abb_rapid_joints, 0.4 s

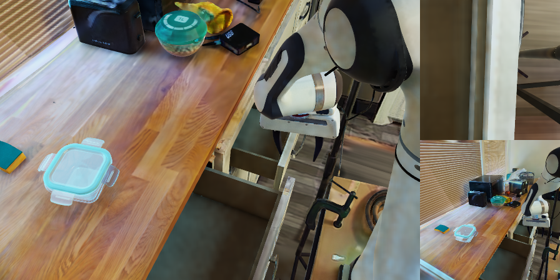R joints -9 11 -46 -147 9 145 74, 205 -338 114, -15 14 -98, -99 2 16, 85. Camera 207 363 928, 22 -62 -75, -94 -34 0
MoveAbsJ [-8.9,11.1,-46.1,-147.5,8.8,144.8,74.1], vmax, fine, tool0;
g_MoveTo 84.6;

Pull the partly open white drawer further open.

MoveAbsJ [-8.6,8.6,-47.4,-149.4,5.1,144.5,76.8], vmax, fine, tool0;
